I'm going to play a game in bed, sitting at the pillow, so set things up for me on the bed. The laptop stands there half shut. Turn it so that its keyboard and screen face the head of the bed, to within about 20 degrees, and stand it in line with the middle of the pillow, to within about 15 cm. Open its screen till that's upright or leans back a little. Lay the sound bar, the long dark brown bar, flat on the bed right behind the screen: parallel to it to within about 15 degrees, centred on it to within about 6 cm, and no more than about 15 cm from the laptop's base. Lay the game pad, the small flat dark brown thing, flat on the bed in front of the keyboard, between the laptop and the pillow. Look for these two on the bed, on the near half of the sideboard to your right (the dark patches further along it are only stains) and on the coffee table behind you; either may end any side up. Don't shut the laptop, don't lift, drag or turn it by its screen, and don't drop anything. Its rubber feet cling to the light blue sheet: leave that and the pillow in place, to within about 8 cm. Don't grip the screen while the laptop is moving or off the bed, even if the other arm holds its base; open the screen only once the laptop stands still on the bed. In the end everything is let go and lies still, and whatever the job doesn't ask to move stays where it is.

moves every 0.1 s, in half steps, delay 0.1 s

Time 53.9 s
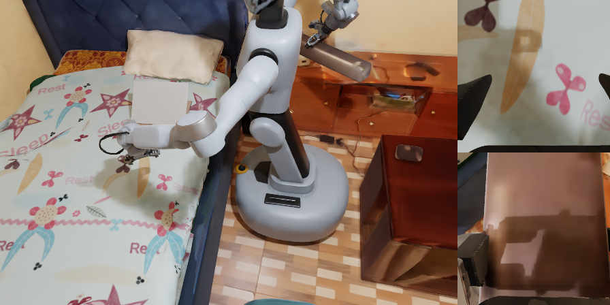C548 R579758647459586532570507571091e583609608 L389782488487590541595500531099e469674415

R399474532504450505490e492492486
R384468538506450505490
R374466541506450507490
R365466531504454507490e482492509
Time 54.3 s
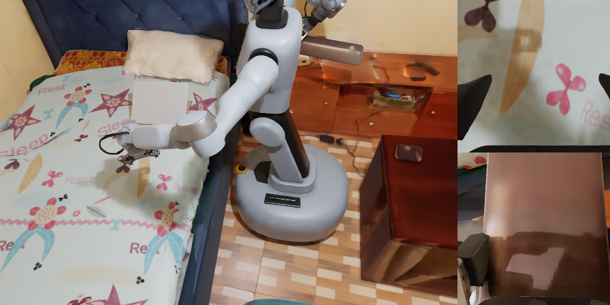C548 R557753653449585515539507592091e578607611 L389782488487590541595500531099e469674415

R364466527504456507490e487494506
R361466524504460507490
R360468520504464505490
R359472508501466504490
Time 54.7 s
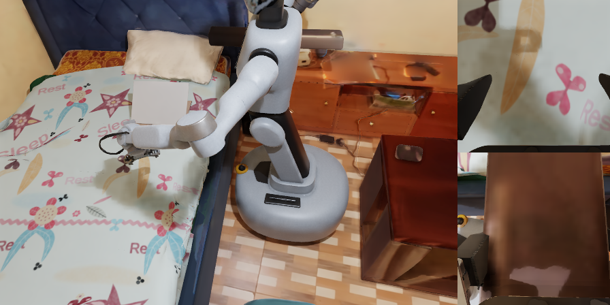C548 R531748657445584500510506599091e573605616 L389782488487590541595500531099e469674415

R357474502501468504490
R357478494501470504490
R357478490501472504490
R358480479501476504490
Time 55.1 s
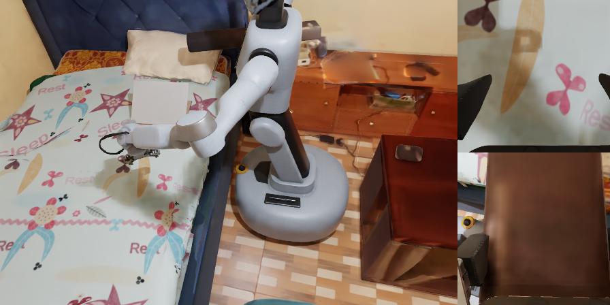C548 R504745655447584488488507599091e566604623 L389782488487590541595500531099e469674415

R359482475501480504490
R362482463499482504490
R362480457499484504490
R366480450501488504490
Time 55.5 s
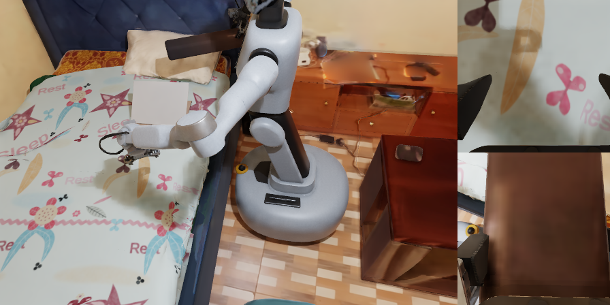C548 R478743648449584481475507597091e558606633 L389782488487590541595500531099e469674415

R369480445501490504490
R374480433499490504490
R374480426500492506490
R379478423502496506490
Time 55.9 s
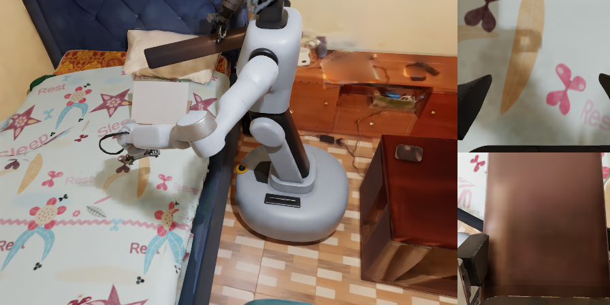C548 R454742636451584479470507595091e548609643 L389782488487590541595500531099e469674415

R384478417e443524546
R389480407e433524542
R390478403500498506490
R395480399
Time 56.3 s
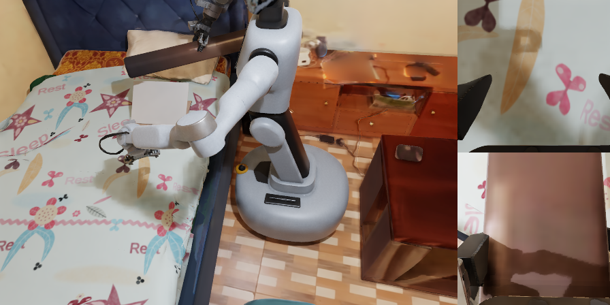C548 R434742618450584479470506595091e532612649 L389782488487590541595500531099e469674415

R399486396501502504490
R402492393501504504490
R403494391500504506490e385510469
R407502390500508506490e384522465
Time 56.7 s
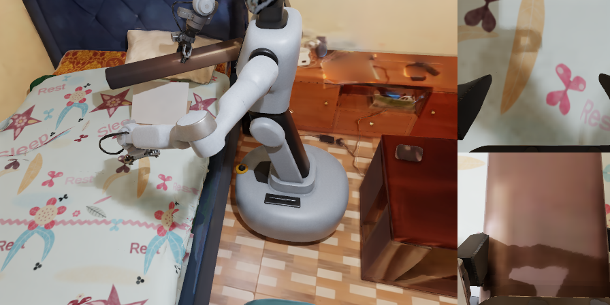C548 R417744598450585482473505596091e508614644 L389782488487590541595500531099e469674415

R409510389499510504490
R414524390497512505490
R415536396497514505490e381562458
R421554409499516504490e383588470
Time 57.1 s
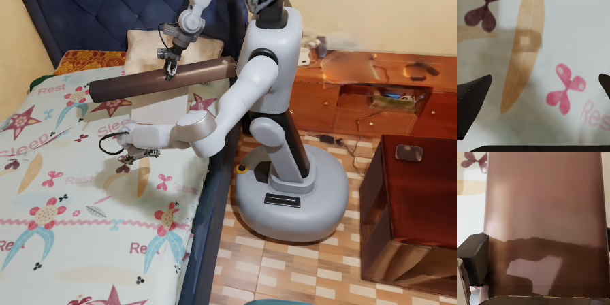C548 R402752578448585487483504598091e482623633 L389782488487590541595500531099e469674415

R424566412497520503490
R431576420497520503490
R432582430499520504490e410616456
R435586442499522504490e424632468
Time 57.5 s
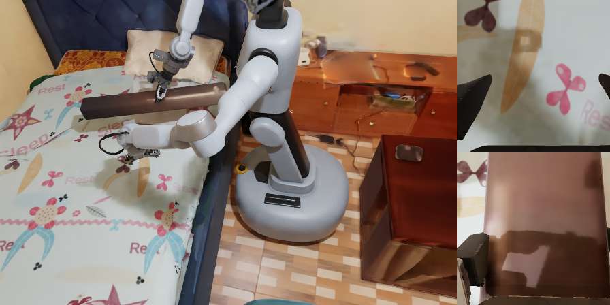C548 R391772563447585495496504600091e461643623 L389782488487590541595500531099e469674415

R439586441497522505490
R447574447499520504490
R452562456499518504490e469608465
R454548470500516506490e482604487
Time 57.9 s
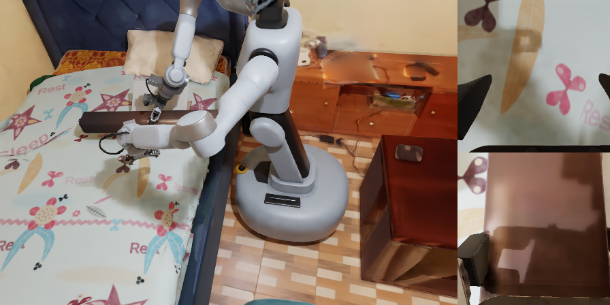C548 R383791553446584503510503599091e450666614 L389782488487590541595500531099e469674415

R459540473497516505490
R472512481499508502490
R478486490e500508500
R479476498e502498508
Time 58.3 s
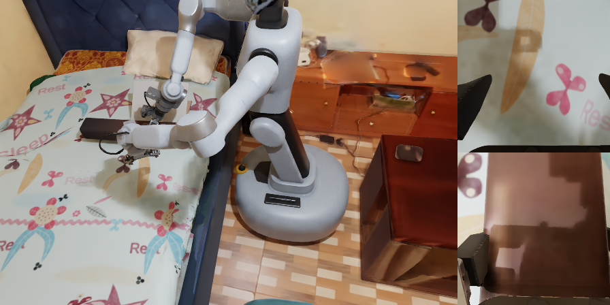C548 R380799549447584505516504599091e448679611 L389782488487590541595500531099e469674415

R481478499
R485480498
R485480498
R487484498
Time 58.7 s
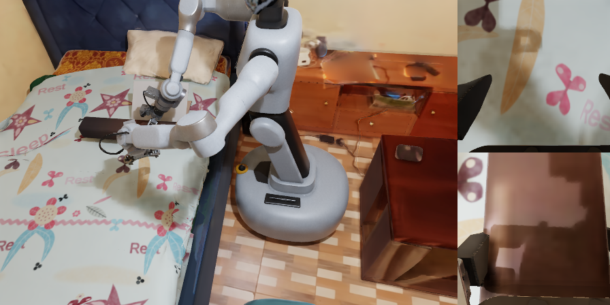C548 R379797549446584505516504599091e448679612 L389782488487590541595500531099e469674415

R493490498
R498494499
R498496499
hold
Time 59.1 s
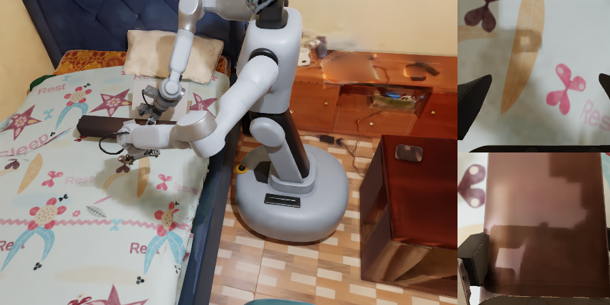C548 R378796549445584505516504599091e448679612 L389782488487590541595500531099e469674415

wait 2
R501522502
R501542504
R504536507e506554519
R505532509e508560527
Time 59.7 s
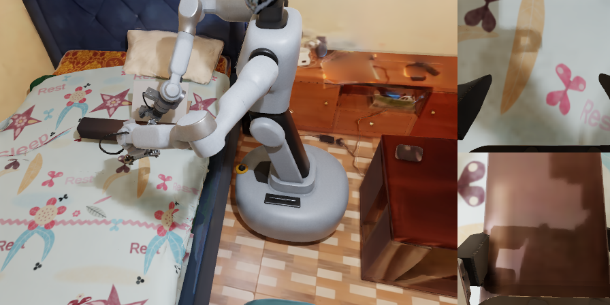C548 R378801549445583505515503599091e448683612 L389782488487590541595500531099e469674415

R499530504
R503532503
R503524503
R501520502e506528507
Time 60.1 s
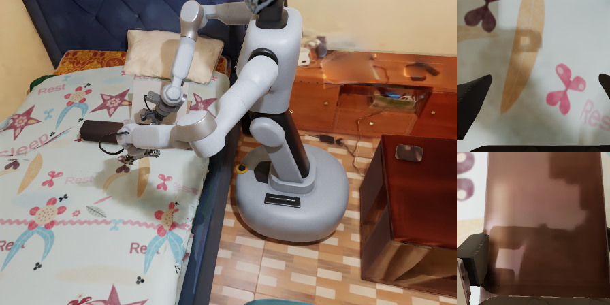C548 R378806550445584505516504599091e449691615 L389782488487590541595500531099e469674415

R501518502e507530508
R504518501
R503518503
R501518502
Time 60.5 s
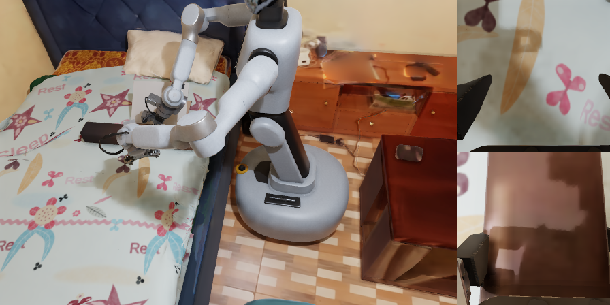C548 R378809550445584505516504599091e450694615 L389782488487590541595500531099e469674415

R502518499
R504514499500500500514
R502506499500500500508
R502504499500500500507
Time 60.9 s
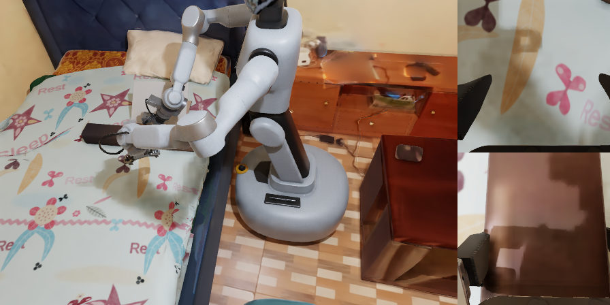C548 R376809550444582505516505598095e450696615 L389782488487590541595500531099e469674415

R515516502
R520520503
R520520503
R515516502
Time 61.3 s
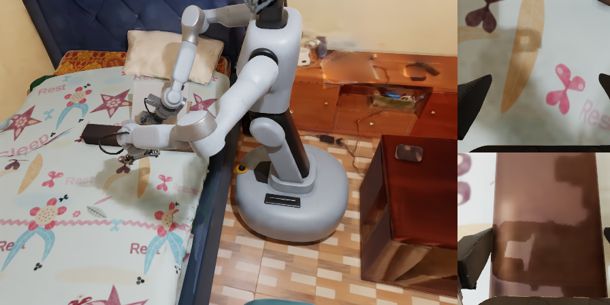C548 R377810550444583505517505598098e450695614 L389782488487590541595500531099e469674415

R509510502
R506506500
R504502501
hold
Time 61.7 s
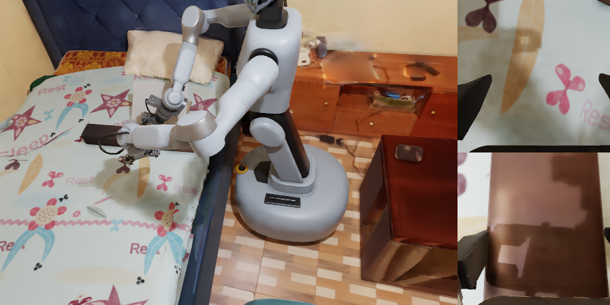C548 R378811550445583505516505599098e450696615 L389782488487590541595500531099e469674415

hold
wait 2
R515476500
R530452497
R535438492
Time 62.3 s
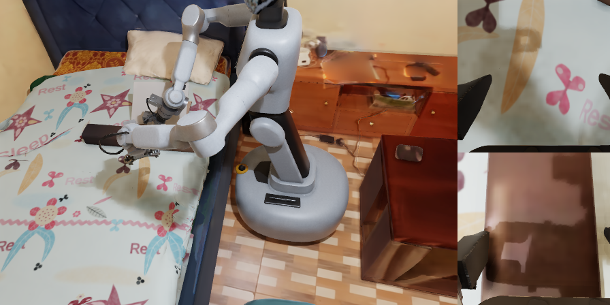C548 R381807551445583506517504598098e450693617 L389782488487590541595500531099e469674415

R538438493499496502500
R527430521494484508500
R518420547491472511500e543446617
R508418577492466515460e566442639
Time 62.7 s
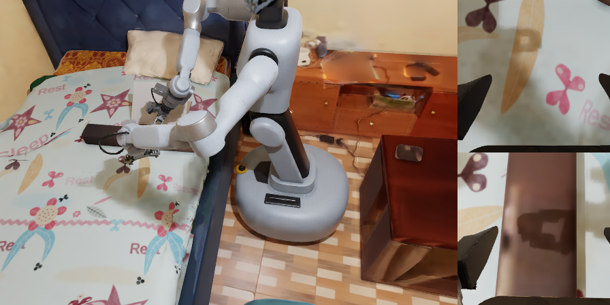C548 R385790557439579494502509600093e457681634 L389782488487590541595500531099e469674415

R509420574488462516460
R509420581490464515460
R508420585492466517460
R508422585495466518460
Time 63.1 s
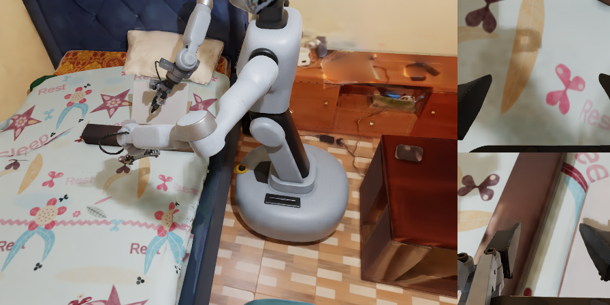C548 R386775571435571473477515596046e473671656 L389782488487590541595500531099e469674415

R510426591495466518460
R511434595495466518469
R510440604495468518484
R511460616494470516500
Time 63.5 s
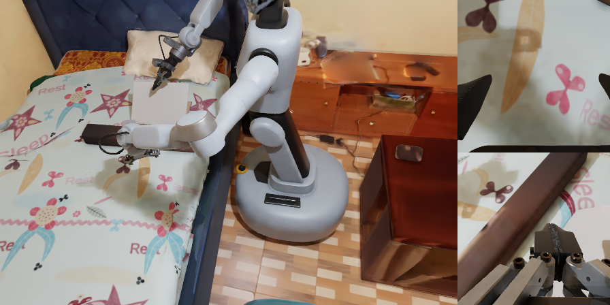C548 R390761588436560452449514585000e495665671 L389782488487590541595500531099e469674415

R513476623496472516500
R518504626498472515500
R519520622498472515500
R522554612501474512500
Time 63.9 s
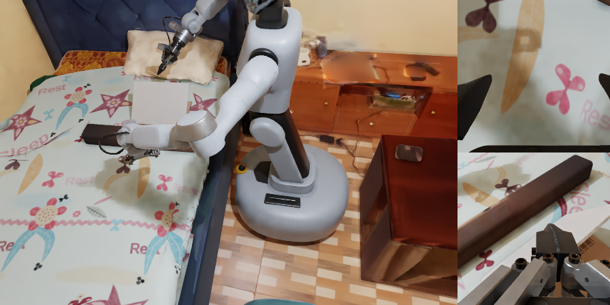C548 R395759610444551435429510569000e506668677 L389782488487590541595500531099e469674415

R525576599503472512500
R526600559503470512500
R519614530505472511500
R509588483504482507500
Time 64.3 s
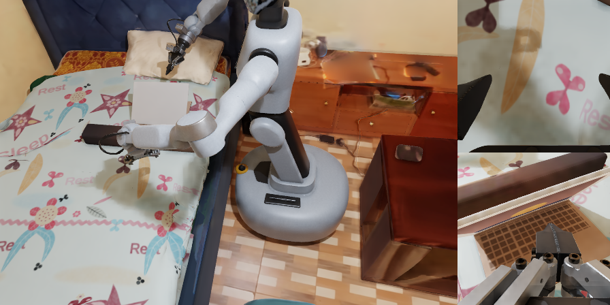C548 R401776621455547424414502552000e501677675 L389782488487590541595500531099e469674415

R494554458503492503500e471538486
R490524436e480522489
R486514431
R495504454
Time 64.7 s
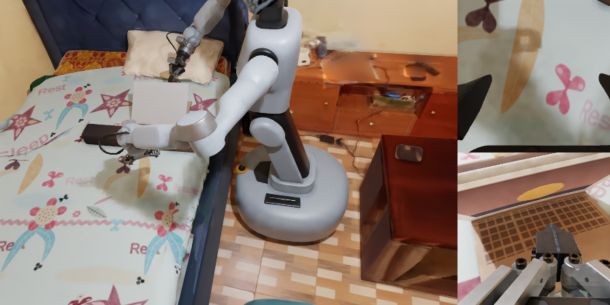C548 R399785611456547424413499549000e494683673 L389782488487590541595500531099e469674415

R503500480
hold
hold
R495484485
R492468467
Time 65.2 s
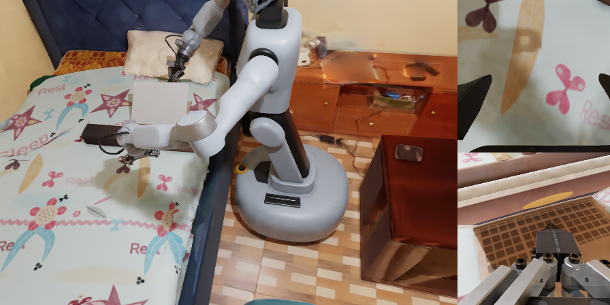C548 R399784608457548423413500549000e493682672 L389782488487590541595500531099e469674415

R493458454
R495460454
R497464453
R494460443
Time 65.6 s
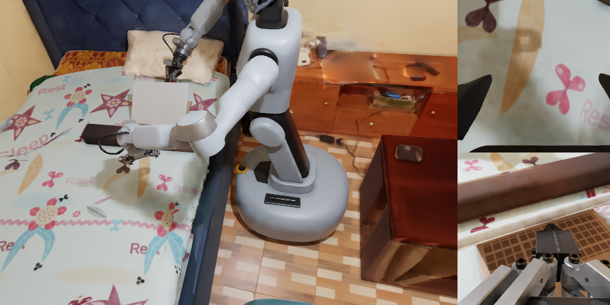C548 R398777601456548424413500550000e493679672 L389782488487590541595500531099e469674415

R493464440
R494466435
R494470435
R494472435
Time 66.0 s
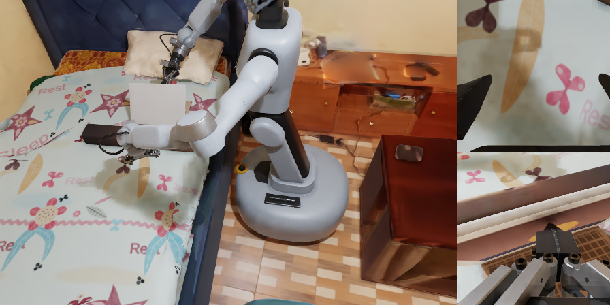C548 R396772591456548424413500550000e491676671 L389782488487590541595500531099e469674415

R494478435
R494480435
R495486439
R495488447
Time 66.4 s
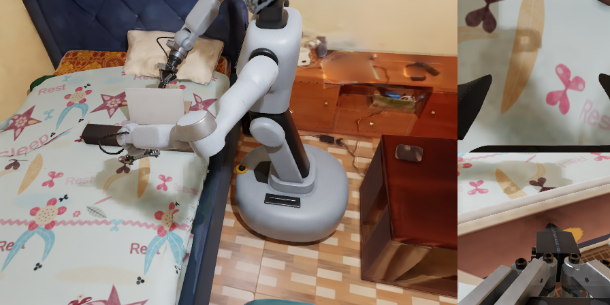C548 R394769580456548424413500549000e488674669 L389782488487590541595500531099e469674415

R497492455
R500494471
R501496477
R500498477
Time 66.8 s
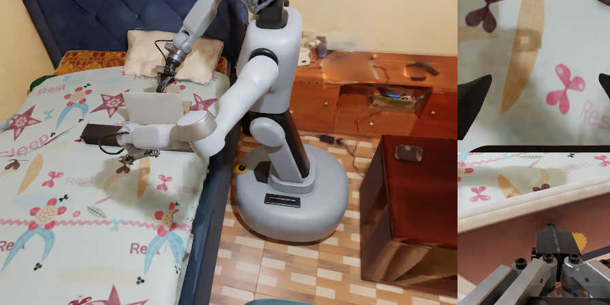C548 R393769574457547423413500549000e485674667 L389782488487590541595500531099e469674415

R499498475
R500498477
R500498477
R500498477
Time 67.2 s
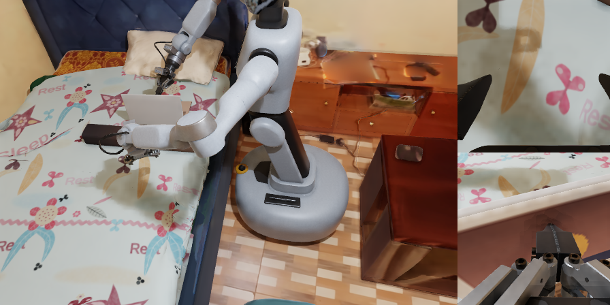C548 R393769570457547423413500549000e483674666 L389782488487590541595500531099e469674415

R500498479
R500498485
R502498491
R502498493
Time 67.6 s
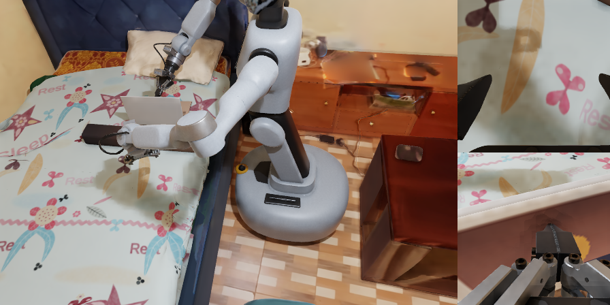C548 R393769569457547423413500549000e482675665 L389782488487590541595500531099e469674415

R502498493
R502498493
R502498493
R501498496
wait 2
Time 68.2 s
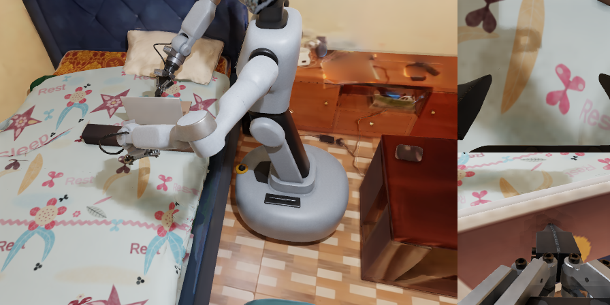C548 R393769568457547423413500549000e484674666 L389782488487590541595500531099e469674415

hold
R513494532
R527488565
R548496584508498498500
R566504576513494496500
R597518555521486494500
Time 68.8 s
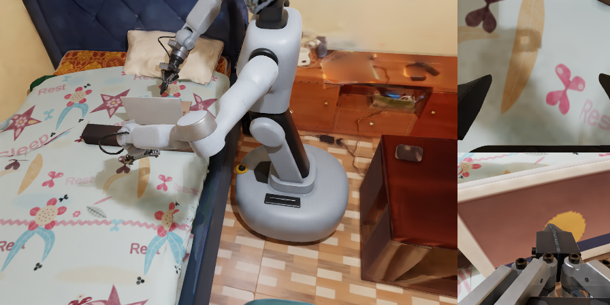C548 R402767581460551424411499545000e493671671 L389782488487590541595500531099e469674415

R621532542529478492500
R633532534530476489500
R632526536528476490500
R634520538524476489540
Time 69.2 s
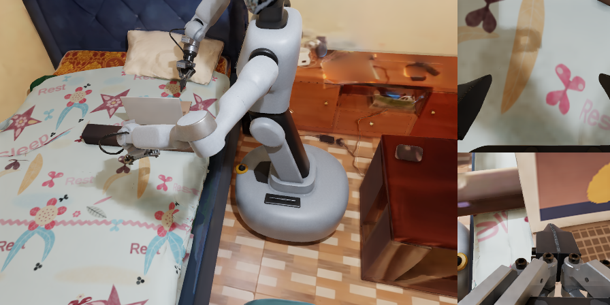C548 R429774590477569431404497528000e506664676 L389782488487590541595500531099e469674415

R633514540521476487540
R631508543519476488540
R628504546517476487540e589504518
R629500543513474486540e590514515
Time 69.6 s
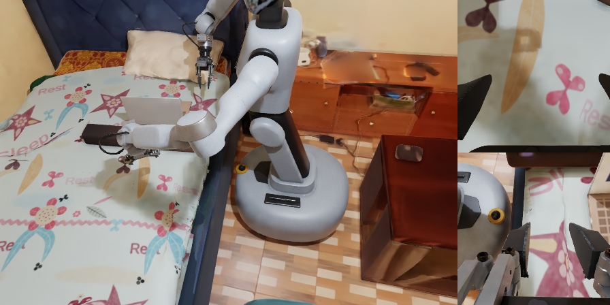C548 R457777599497580441400503509051e521662679 L389782488487590541595500531099e469674415

R628498539510474485540
R630496537508472483533
R630494533506472484519
R629494529504472484508
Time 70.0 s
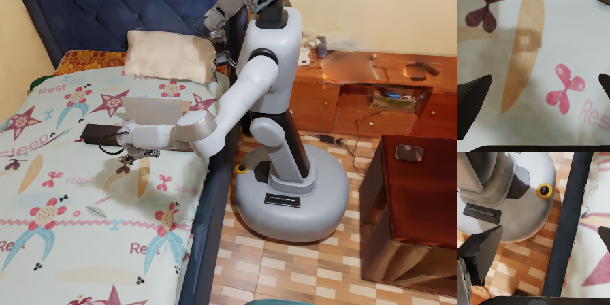C548 R485777608520583449402516487096e537664680 L389782488487590541595500531099e469674415

R631494520499472484500
R631494512494474485500
R641496517495474483500e475382478
R648498515495476483500
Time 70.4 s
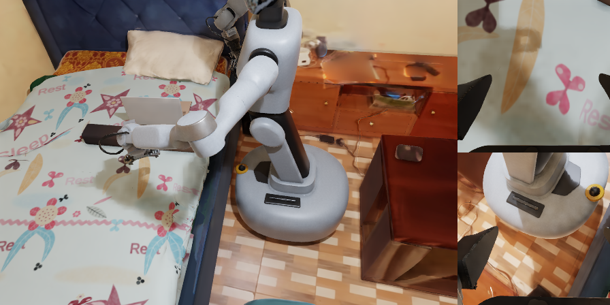C548 R512775612539579453409525467097e545660679 L389782488487590541595500531099e469674415

R645498505491478484500
R646494495487482485500
R643494489486484487500
R645494483486486487500
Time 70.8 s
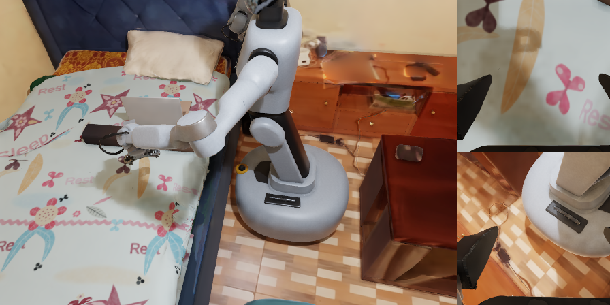C548 R542775613553571454418529451097e541646675 L389782488487590541595500531099e469674415

R643494477484488488500
R643496469482490489500
R640498465482490489500
R640498457483488491500
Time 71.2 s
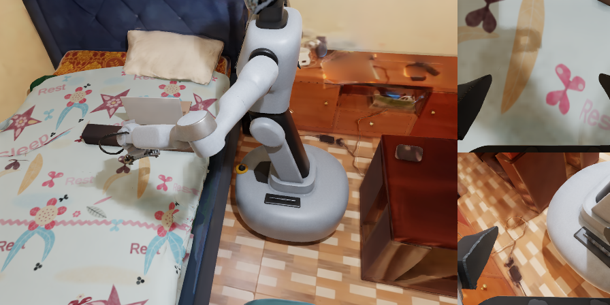C548 R570775609562563452425528440097e540646675 L389782488487590541595500531099e469674415

R638500451483488491500
R634506444483488492500
R631512443484488496500e505578524
R627518436485488500500e516590520
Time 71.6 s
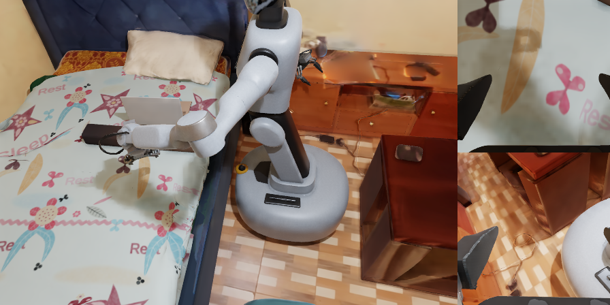C548 R597777599568556453433522429097e542658678 L389782488487590541595500531099e469674415

R627524436488488501500
R623530430491488505500
R621534429492488507500
R617538424492488509500
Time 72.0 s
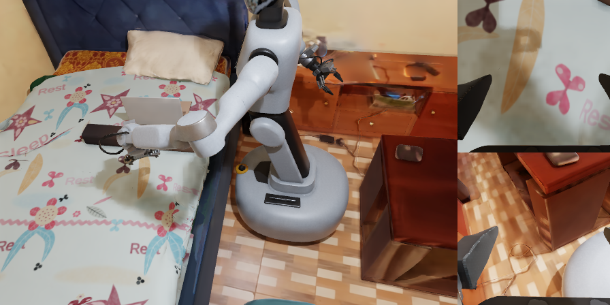C548 R621785586570557456440513421097e551679680 L389782488487590541595500531099e469674415

R615544424495486512500
R612544419498486513500
R609542418498486513500
R607544417500484513500
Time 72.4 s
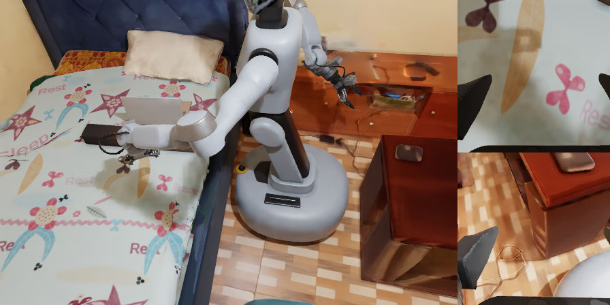C548 R642795570567564462448504414097e569700671 L389782488487590541595500531099e469674415

R607546417502484514500e604578413
R603546411503484516500e604568401
R604546413505482517500
R601548410505480517500
